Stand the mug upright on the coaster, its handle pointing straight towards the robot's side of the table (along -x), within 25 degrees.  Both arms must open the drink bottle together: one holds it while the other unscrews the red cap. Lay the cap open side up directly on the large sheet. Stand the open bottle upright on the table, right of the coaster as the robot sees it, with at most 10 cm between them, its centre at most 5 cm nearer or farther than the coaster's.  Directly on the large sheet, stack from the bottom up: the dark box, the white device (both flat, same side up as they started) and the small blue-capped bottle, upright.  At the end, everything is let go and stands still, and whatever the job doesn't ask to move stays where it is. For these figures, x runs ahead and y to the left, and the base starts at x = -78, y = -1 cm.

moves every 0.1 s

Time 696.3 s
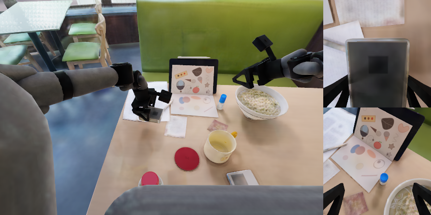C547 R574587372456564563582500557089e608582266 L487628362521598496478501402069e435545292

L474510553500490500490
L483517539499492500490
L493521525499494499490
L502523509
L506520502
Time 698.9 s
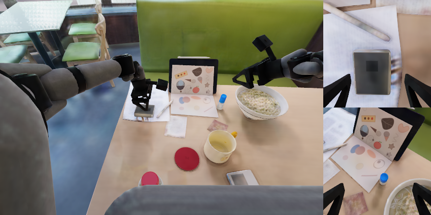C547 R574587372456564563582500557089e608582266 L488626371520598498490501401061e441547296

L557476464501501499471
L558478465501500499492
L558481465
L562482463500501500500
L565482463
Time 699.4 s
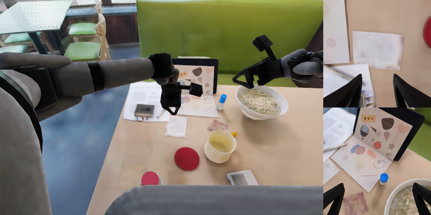C547 R574587372456564563582500557089e608582266 L517617354520598500490502401041e446544299

L564482463501501499500
L564483462
L564483460
L556484465500502500500
L548486469
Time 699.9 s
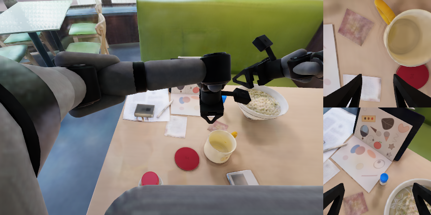C547 R574587372456564563582500557089e608582266 L546609338520598502489505401041e462547305

L526492481
L509497492
L498501498
L497501498
L497501498
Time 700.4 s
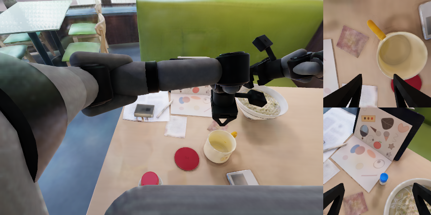C547 R574587372456564563582500557089e608582266 L552607334521598502487505401041e467547306

L497501498
L498501499
hold
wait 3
L501514501501498500500
L502528502501496500500
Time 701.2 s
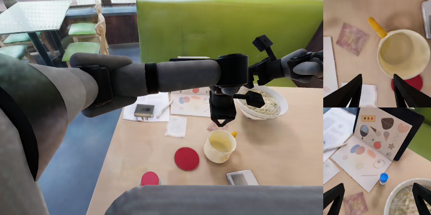C547 R574587372456564563582500557089e608582266 L551608335521598503489506401041e466548306

L504540501499496500500
L508540500499497499500
L509530501
L510521499
L509513500
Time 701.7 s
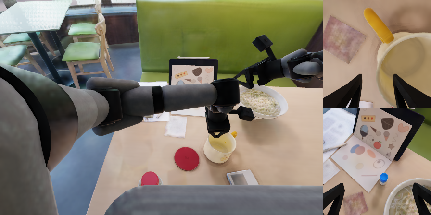C547 R574587372456564563582500557089e608582266 L552626335520598503495504400041e470559304

L507509500e505501500
L505505500500501499460e503498501
L504501499500501499460
L505497501501501499474
L505497500500501499494
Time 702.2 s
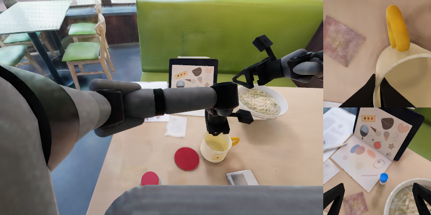C547 R574587372456564563582500557089e608582266 L552629335520598503495504400006e471560304

L505497500500501499495
L504497501500501499495
L503498501
L502499501
L502499500
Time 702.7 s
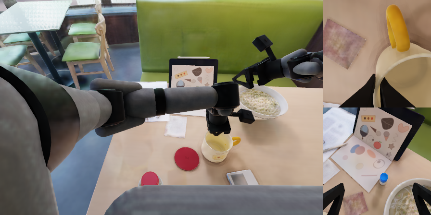C547 R574587372456564563582500557089e608582266 L553629335520598503494505400006e471560304

hold
hold
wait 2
L500490500
L500481500
L498479499500510500495
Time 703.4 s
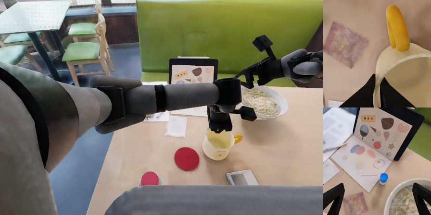C547 R574587372456564563582500557089e608582266 L554624336521598503491505401006e471557304

L499482495500521500495
L495490493501530501495
L495492493501535501495
L494493492501536501495
L494493493502535501495
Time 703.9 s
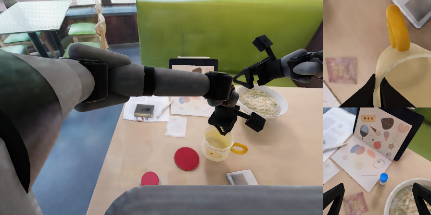C547 R574587372456564563582500557089e608582266 L556619329521597490437505422006e466543305

L493496493502535501495
L492498492501535502495
L492498491501534501495
L493498490501535501495
L494498489501535501495
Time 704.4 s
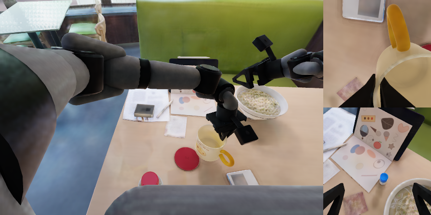C547 R574587372456564563582500557089e608582266 L553618323511597480403506477006e466539305

L496497490501535501495
L499495488501536500495
L497496488501536500495
L496498488500537500495
L497498489500537500495
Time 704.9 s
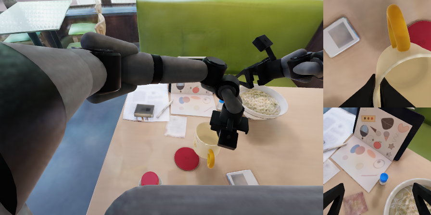C547 R574587372456564563582500557089e608582266 L550616317497598479410506543006e473540306

L499498490500533499495
L500498490500530499495
L501499496500516500495
L502500499500504500495
hold
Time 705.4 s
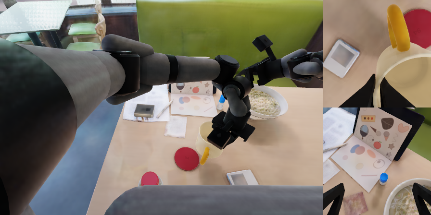C547 R574587372456564563582500557089e608582266 L550615314491598481429507570006e480541307

hold
hold
L482507496
L464513492
L458519492
L463521494
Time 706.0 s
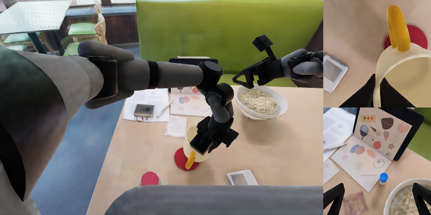C547 R574587372456564563582500557089e608582266 L538621312490598482429506571006e470543306

L479518494
L491516495
L498512497
L501508497
L501504498
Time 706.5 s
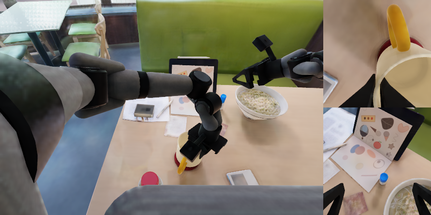C547 R574587372456564563582500557089e608582266 L533627311490598482429506570006e465548305

L501502498
L501500499500500500529
L501500499500500500529
L502500498500500500522
L502500498500500500505
